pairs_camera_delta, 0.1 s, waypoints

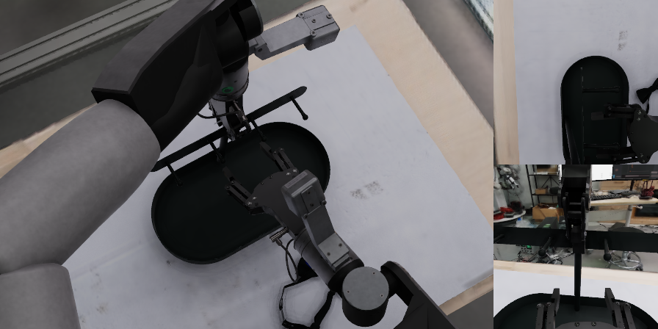R 3 -1 1081, -59 -67 45, 80 -55 24, 59. L -26 -54 1035, 0 35 94, 50 81 -30, 16. Camera 1173, 0 -35 -94

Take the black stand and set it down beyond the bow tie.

R: position x=-23 y=-27 z=+4 rotation rx=-0.1 ry=-0.4 rz=+0.3 grip=-26 | L: position x=+1 y=+0 z=-1 rotation rx=+0.4 ry=+0.3 rz=+0.7 grip=-16
